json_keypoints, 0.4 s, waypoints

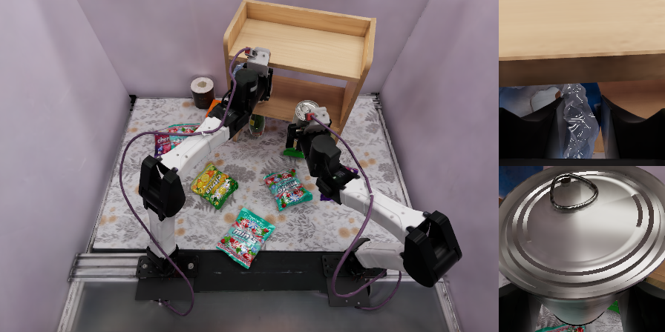R 373 -134 264, 99 14 -6, 14 -99 1, 70. L 509 -14 336, 94 -33 -11, -33 -94 0, 32. Camera -177 21 951, 51 1 -86, 0 -100 -2
{"right": {"points": [254.7, -150.2, 270.6, 367.1, -89.0, 263.5, 379.6, -178.1, 264.4]}, "left": {"points": [396.8, 25.7, 349.8, 500.7, -38.3, 336.0, 517.9, 10.4, 336.2]}}

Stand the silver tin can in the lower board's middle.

{"right": {"points": [254.0, -150.6, 269.5, 369.2, -109.2, 262.9, 376.2, -158.6, 263.1]}, "left": {"points": [396.7, 25.4, 349.3, 496.1, -51.6, 335.8, 522.5, 23.7, 336.3]}}
